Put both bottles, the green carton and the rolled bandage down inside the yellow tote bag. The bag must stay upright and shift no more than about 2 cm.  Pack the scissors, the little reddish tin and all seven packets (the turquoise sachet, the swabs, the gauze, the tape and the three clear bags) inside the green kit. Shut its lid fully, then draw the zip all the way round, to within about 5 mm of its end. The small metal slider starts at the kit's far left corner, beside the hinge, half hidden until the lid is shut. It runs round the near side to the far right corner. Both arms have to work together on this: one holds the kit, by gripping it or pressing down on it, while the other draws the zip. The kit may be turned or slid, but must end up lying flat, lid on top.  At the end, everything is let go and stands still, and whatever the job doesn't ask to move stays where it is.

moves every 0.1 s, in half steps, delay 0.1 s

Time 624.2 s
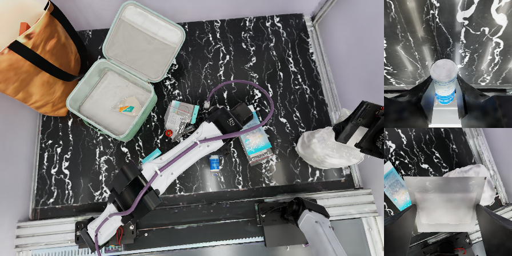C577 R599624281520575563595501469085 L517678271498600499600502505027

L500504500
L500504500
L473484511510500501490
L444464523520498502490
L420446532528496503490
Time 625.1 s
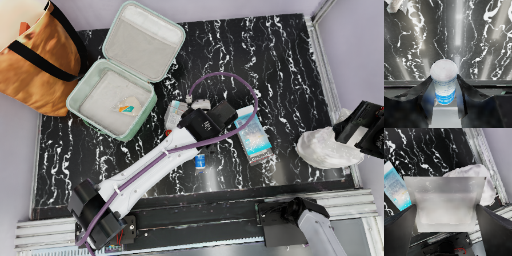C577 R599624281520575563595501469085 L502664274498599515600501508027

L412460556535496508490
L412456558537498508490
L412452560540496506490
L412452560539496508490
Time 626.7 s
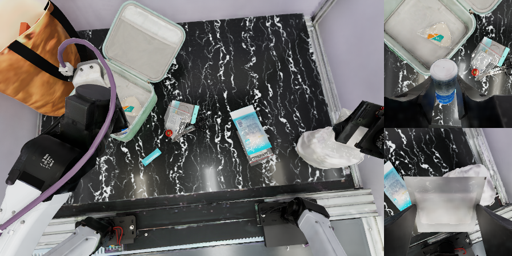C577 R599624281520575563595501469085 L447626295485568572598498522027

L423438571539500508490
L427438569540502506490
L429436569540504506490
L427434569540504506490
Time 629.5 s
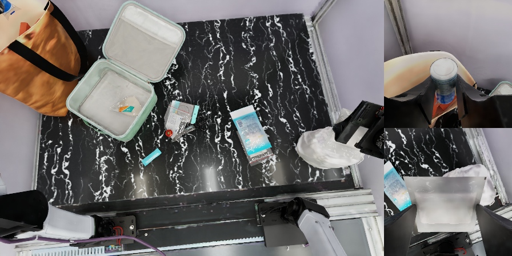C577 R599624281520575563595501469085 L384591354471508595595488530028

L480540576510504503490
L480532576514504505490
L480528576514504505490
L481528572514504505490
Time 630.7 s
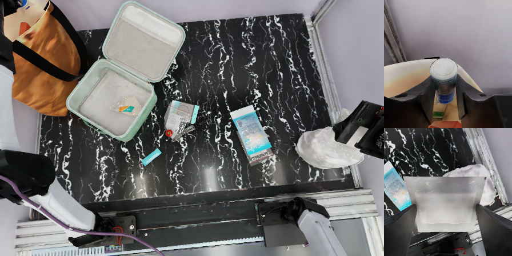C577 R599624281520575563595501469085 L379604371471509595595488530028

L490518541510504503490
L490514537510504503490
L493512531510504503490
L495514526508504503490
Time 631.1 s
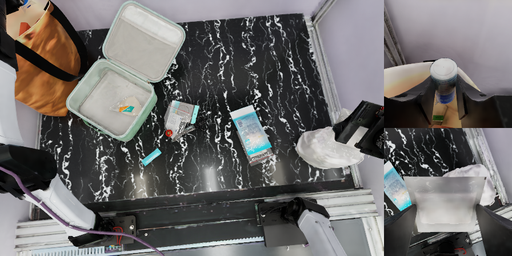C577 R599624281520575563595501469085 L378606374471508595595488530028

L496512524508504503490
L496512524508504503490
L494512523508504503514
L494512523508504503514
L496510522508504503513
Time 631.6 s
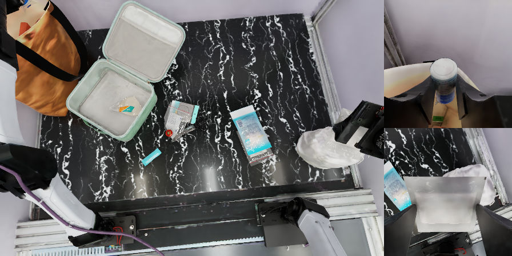C577 R599624281520575563595501469085 L378606375471508595595488530033

L496504516508504503500
L497490508508502503500
L498482500508500503500
L496484498
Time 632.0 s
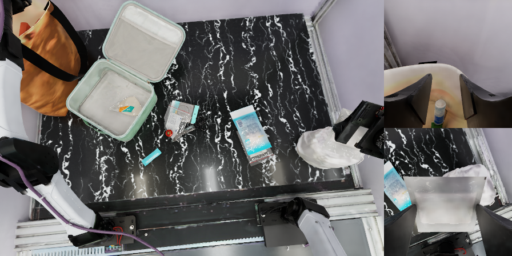C577 R599624281520575563595501469085 L378609377473506596595488527040

L496492496
L496500496
L496502496
L496504496
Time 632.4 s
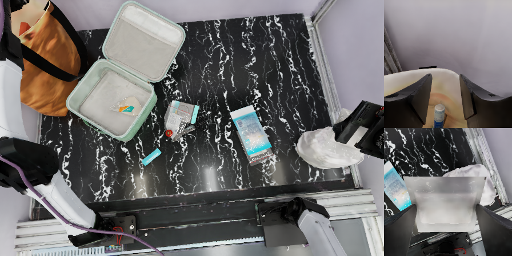C577 R599624281520575563595501469085 L378607378473503596596488527040

L496504496
L498504496
L500504496
L500502496
hold
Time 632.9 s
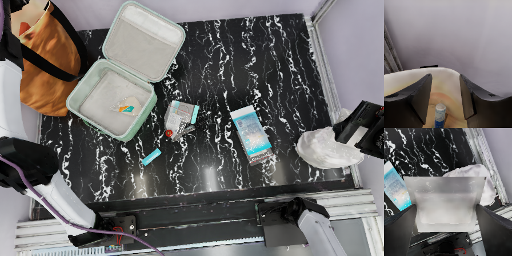C577 R599624281520575563595501469085 L377608378473503596595488527040

L500496496
L500496496
L500496496
L500492496
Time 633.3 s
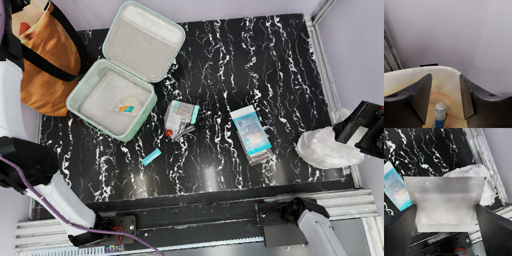C577 R599624281520575563595501469085 L377609378473504596595488527040

L502492496
L502492496
L502492496
L502494498
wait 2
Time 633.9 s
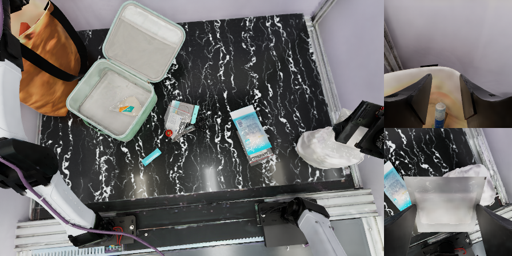C577 R599624281520575563595501469085 L377607377473503596595488527040

hold
hold
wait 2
L506482480
L514464459
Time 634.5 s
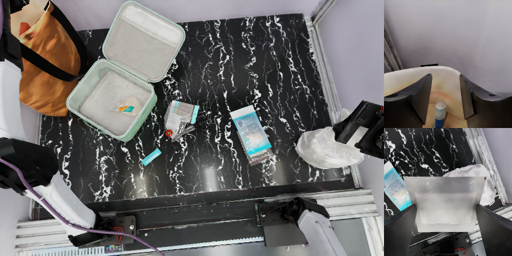C577 R599624281520575563595501469085 L377608377473504596595488528040

L520446438
L521424428
L521418428
L521432432
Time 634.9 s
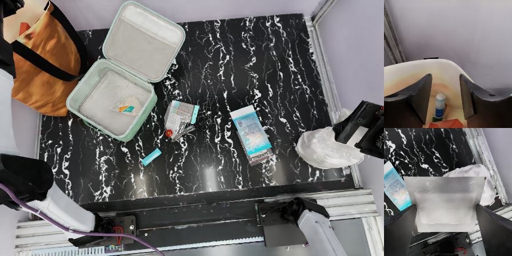C577 R599624281520575563595501469085 L380602369473505596595488528040

L518454436
L518472439494500499500
L518488437492500497500
L519494434492500497500
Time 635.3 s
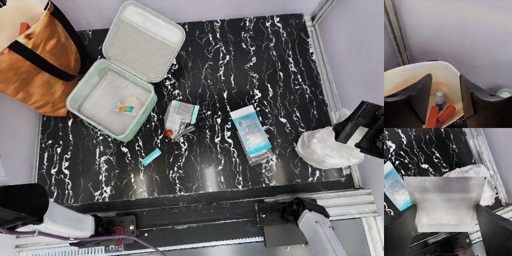C577 R599624281520575563595501469085 L384587356473500596596489527040

L521506428492500497500
L522510424
L522516422
L522516424
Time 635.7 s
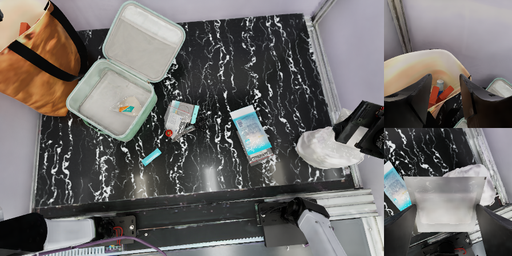C577 R599624281520575563595501469085 L388585343473503596595489528040

L521514428
L519510428
L519512430
L519512430
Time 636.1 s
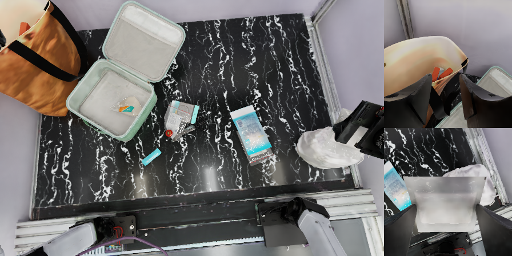C577 R599624281520575563595501469085 L392585329472503596595488528040

L531536451492508503509
L543562472483516504509
L555588493473522507507
L564606502467526507500
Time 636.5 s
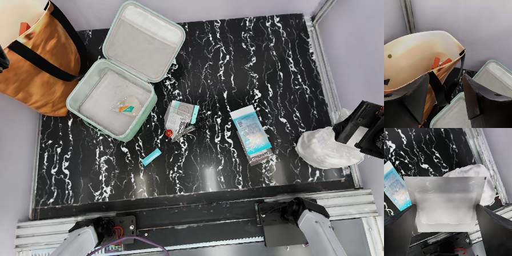C577 R599624281520575563595501469085 L396585318474502597596491526049

L574608503465528507500
L575602495465528509500
L575594491467528509500
L573594489469528509500
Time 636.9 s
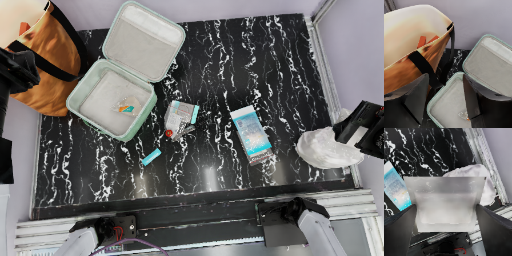C577 R599624281520575563595501469085 L406597316485515598599498515049

L553578495475522506500
L553580495473522505500
L555580495473522507500
L567588491469526507500
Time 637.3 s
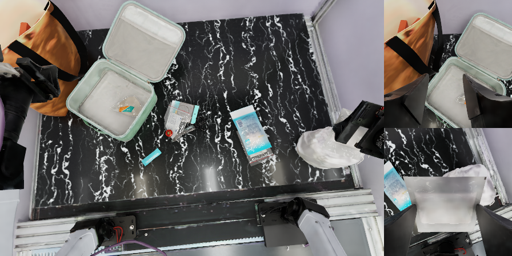C577 R599624281520575563595501469085 L414605314494525597600503506049

L576596487467528509500
L572596485467528509500
L572598483467528509500
L570598483467528509500
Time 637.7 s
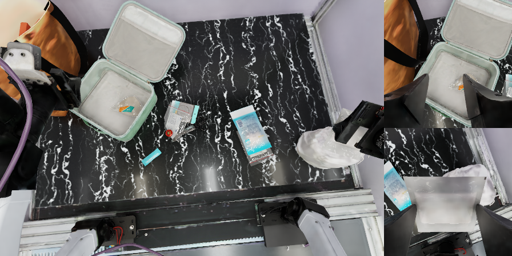C577 R599624281520575563595501469085 L424615311504537593599507493049

L572596481467528509500
L572598481467528509500
L572602481465526509500
L570608483463526508500
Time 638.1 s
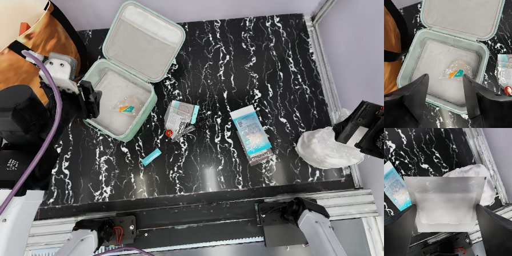C577 R599624281520575563595501469085 L434624307514547587597510479049

L570612483461526510500
L568614481461524510500
L568612479463524510500
L567610476463524512500
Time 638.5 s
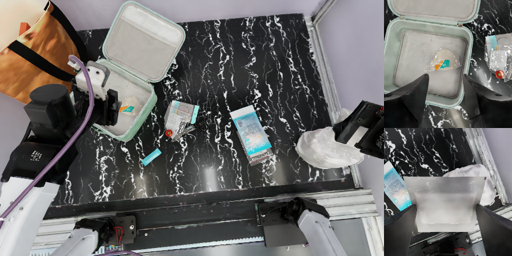C577 R599624281520575563595501469085 L444634305522559578593511465049

L563608476463524512500
L561606476463524512500
L561604476465524513500
L563602474465524513500
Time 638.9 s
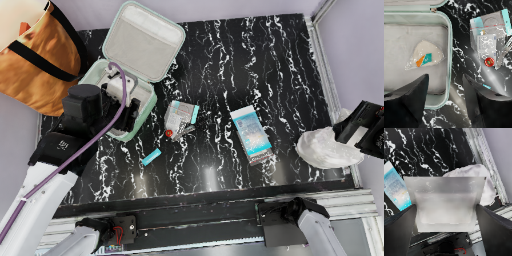C577 R599624281520575563595501469085 L453644302528568567588510454049

L567600472467524513500
L548578479473516509500
L548572481473516509500
L550570483473518509500
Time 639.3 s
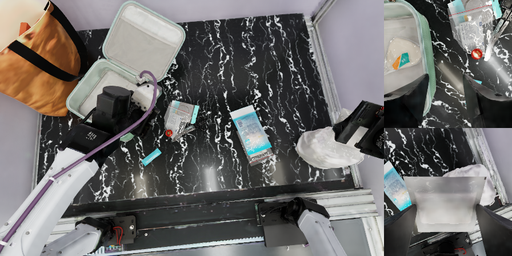C577 R599624281520575563595501469085 L463657298531579553581507442049

L541560488477514508500
L546564482477516508500
L542560480477516506500
L546556482477516506500
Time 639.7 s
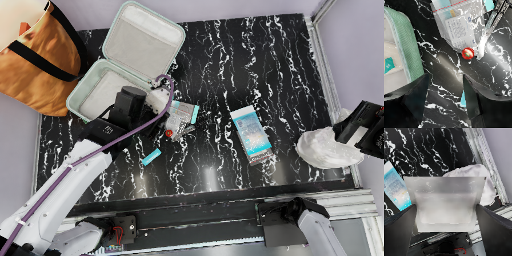C577 R599624281520575563595501469085 L468663296531584545577505436049

L538550486481514504500
L534546485481512504500
L528540485483510504500
L530542485481510504500
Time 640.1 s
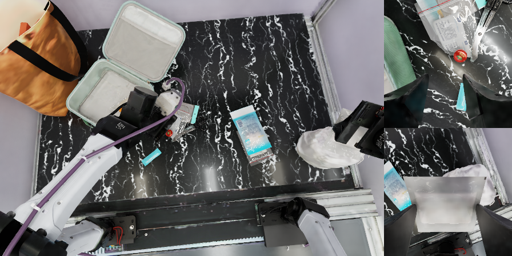C577 R599624281520575563595501469085 L472668295532587539573504432049

L528542485481510504500
L524542484481510504500
L522538484484510502500
L524538484484510502500
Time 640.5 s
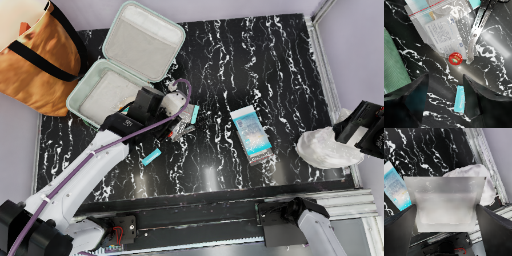C577 R599624281520575563595501469085 L475670294531588535571502430049

L526538482484510502500
L521534486486508503500
L516530485486506503500
L511526487488504503500
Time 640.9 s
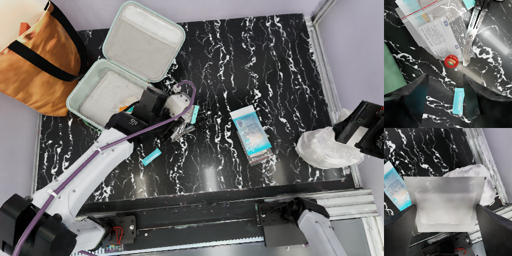C577 R599624281520575563595501469085 L477672294532589532569501428049

L511526489488504501500
L511526489488504501500
L511526489488504501500
L509524489490502501500
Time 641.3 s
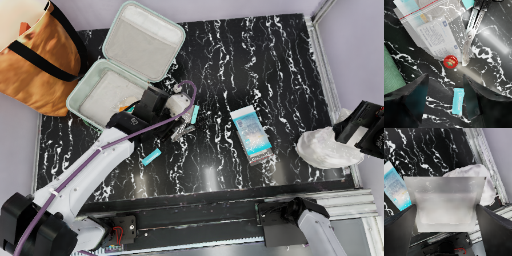C577 R599624281520575563595501469085 L477673294532590531569500428049

L505514490492502501500
L503504494
hold
hold
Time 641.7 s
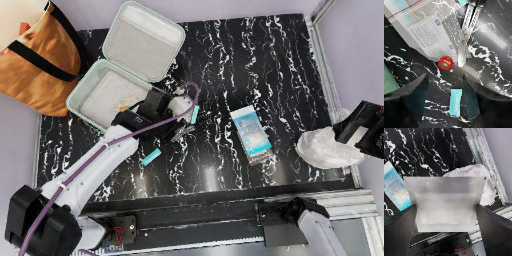C577 R599624281520575563595501469085 L478675292532591527568498427049

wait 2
L500502500500514504493
L500502500499528506493
L500502498497542510494
L498504496497550512500
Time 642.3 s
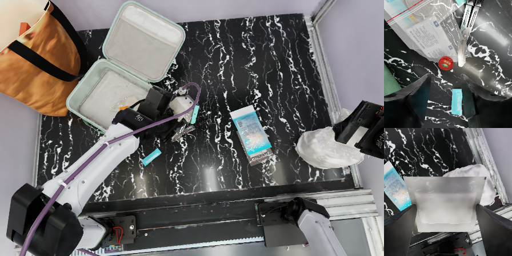C577 R599624281520575563595501469085 L479675293532592524563498423043

L497504492495554512500
L495506487495556512500
L495506485493556513500
L495506485493556513500
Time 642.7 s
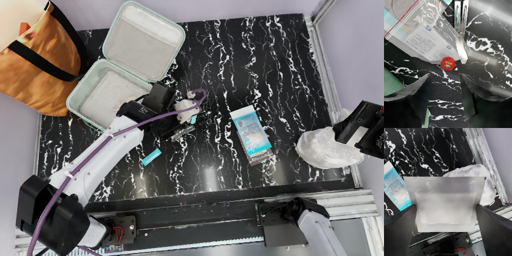C577 R599624281520575563595501469085 L479675293532593515543500410042

L495506485493556513500
L494506483493558513500
L494506479493558513500
L496506481493558513500
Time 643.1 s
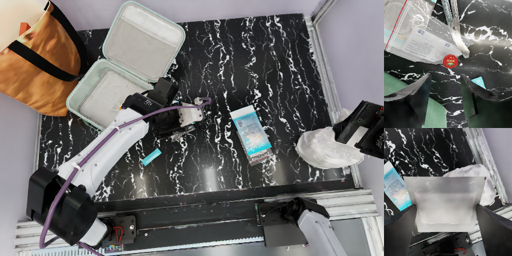C577 R599624281520575563595501469085 L479675293530595506520500402042

L496506481493544509500
L494504483493528505500
L492504483494516503500
L495502485494508501500
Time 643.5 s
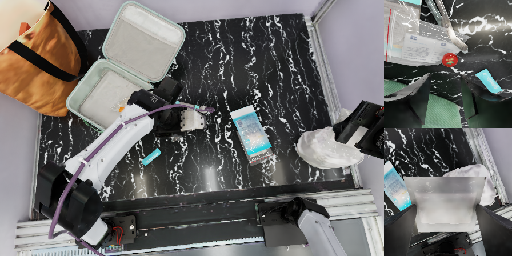C577 R599624281520575563595501469085 L479676293526597499501499400042

L497502488496506502500
L497502490
L497502492
L499502494
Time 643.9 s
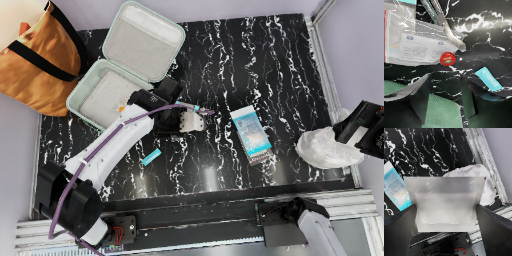C577 R599624281520575563595501469085 L478676292526597498498498400042

L498502496
hold
L500506498
L498512496
L498516496
L497522494500498502500
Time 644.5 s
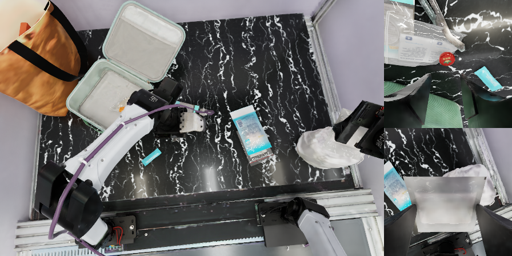C577 R599624281520575563595501469085 L478676291526597497497498400042

L499526494
L500526496
L502526500504496500500
L502526502504494500500
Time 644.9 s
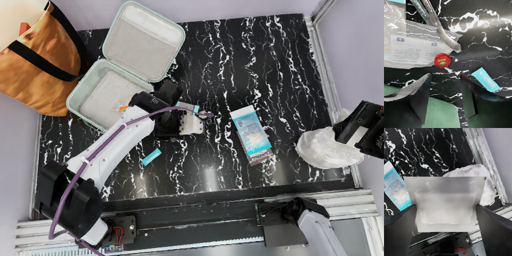C577 R599624281520575563595501469085 L478678290525597495497496400042

L500526504506494501500
L499524506506494501500
L499526506504494500500
L501522508504494500500
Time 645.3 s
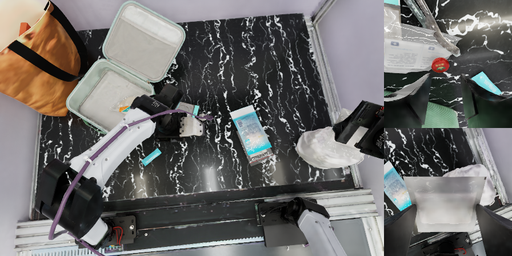C577 R599624281520575563595501469085 L478681289525597496497496400042

L501524508504494500500
L499528506504494502500
L498528504504494502500
L498528504504494502500
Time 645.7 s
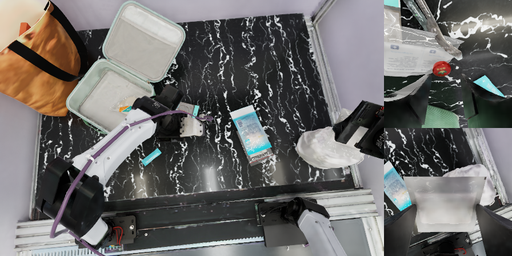C577 R599624281520575563595501469085 L478683289525597496497497400042

L497528506504494502500
L497528506504494502500
L497528506504494502500
L497528506504494502500
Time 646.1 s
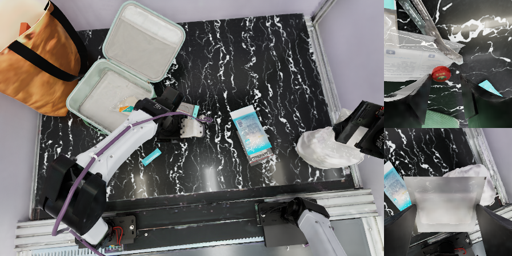C577 R599624281520575563595501469085 L478686289525597496497497400042

L497528506502494502500
L500500500500500500500
hold
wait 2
L500502500500500500460
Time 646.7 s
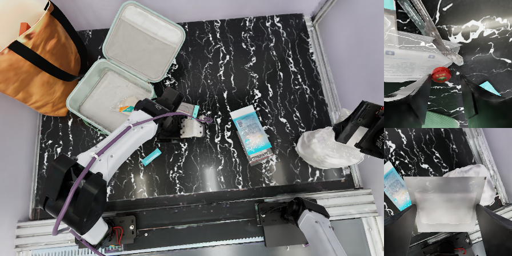C577 R599624281520575563595501469085 L478686289526597496497497400042

L500502500500500500460
L500502500500500500472
L500502500500500500475
L500502500500500500475
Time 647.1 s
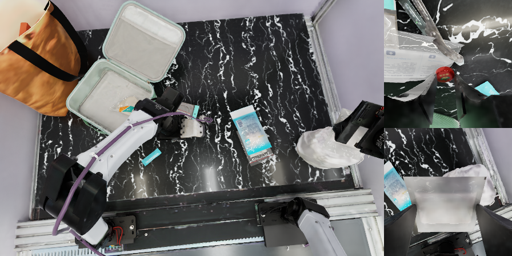C577 R599624281520575563595501469085 L478686289526597496497497400025

L500502500500500500475
L500486500
L500470500
L500444500
L502420502
L502430502
L498446498
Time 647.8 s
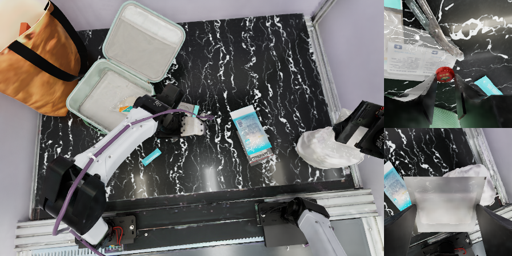C577 R599624281520575563595501469085 L479682290525597496497496400025

L496462496
L498468498
L500468502506500497490
L502468504506500497490
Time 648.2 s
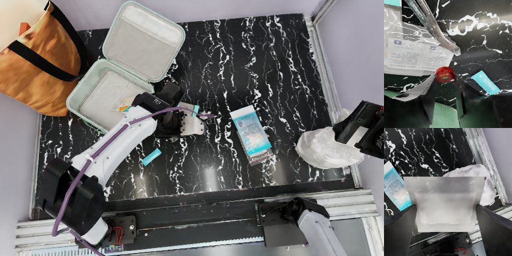C577 R599624281520575563595501469085 L478680289524597494497495400025

L503470506506500497490
L504478504
L502490504
hold
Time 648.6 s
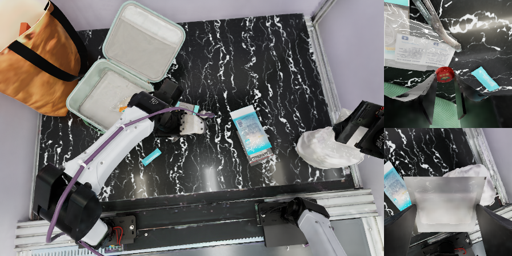C577 R599624281520575563595501469085 L479676290526597497497498400025

L498504500
L500504500
L500504500
L500504500
hold
L500504500
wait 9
L474472516
L451440531
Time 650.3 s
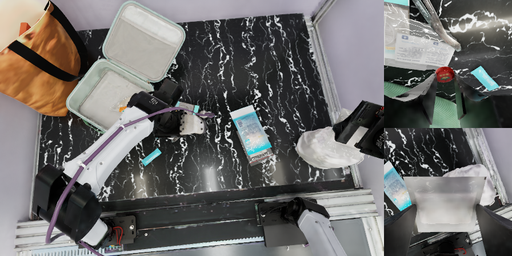C577 R599624281520575563595501469085 L479675290526597497496498400025

L423420549500498500490
L400418558
L399446544494498501490
L413472528490500503490
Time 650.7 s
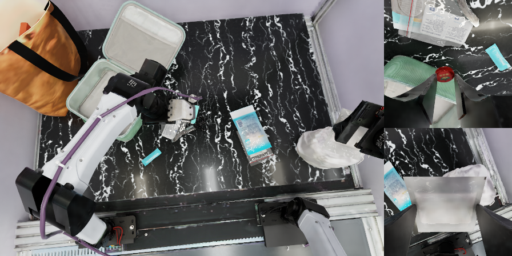C577 R599624281520575563595501469085 L469662300527596502499503400025

L424498519488504503490
L427508523488504503490
L422508533492502499490
L420506538494500499490
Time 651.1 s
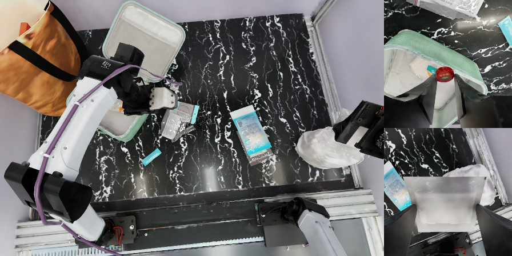C577 R599624281520575563595501469085 L457659305526597500499500400025

L424506537494500499490
L430506533494502499490
L428508535494502497490
L422510535492502497490
